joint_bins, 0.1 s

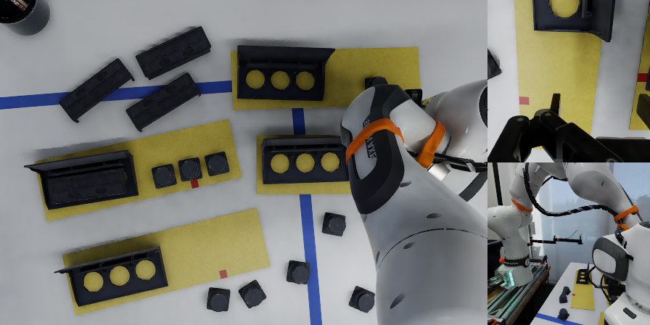R joints 0 34 -27 -119 29 149 46, 516 -269 96, 0 0 -100, 100 -6 0, 80. Camera 458 72 966, 5 -7 -100, -11 -99 6

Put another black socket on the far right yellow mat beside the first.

133 119 127 110 128 138 128 232
